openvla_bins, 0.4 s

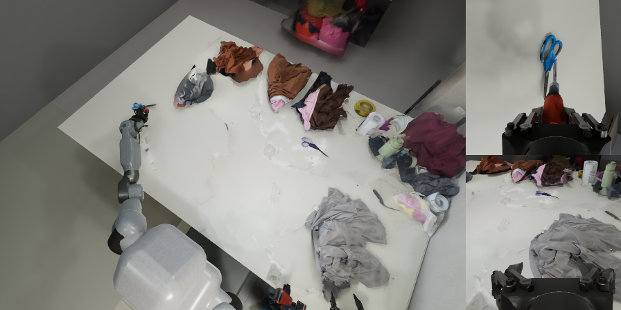R 438 555 953, 6 -47 88, 99 10 -1, 89. L -557 -288 1533, -2 -50 87, -25 -83 -49, 34. Camera 1367, 0 -43 -90

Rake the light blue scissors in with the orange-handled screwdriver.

128 128 128 128 128 128 255 123 168 110 128 128 128 0
